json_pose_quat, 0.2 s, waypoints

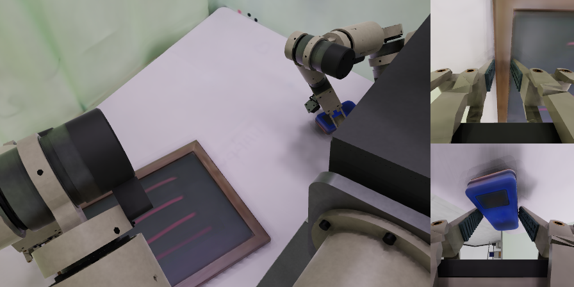R 218 -305 30, -28 -41 -87, 82 -58 1, 59. L 487 365 28, 0 0 -100, -31 -95 0, 25. Camera 43 396 861, 36 -44 -82, -78 -63 0
{"right": {"position": [0.218, -0.305, 0.030], "rotation": [0.121, 0.858, 0.443, -0.227], "gripper": 0.059}, "left": {"position": [0.487, 0.365, 0.028], "rotation": [0.002, -0.988, 0.157, 0.003], "gripper": 0.025}}

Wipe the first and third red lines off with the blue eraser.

{"right": {"position": [0.216, -0.303, 0.031], "rotation": [0.120, 0.858, 0.444, -0.227], "gripper": 0.018}, "left": {"gripper": 0.000}}
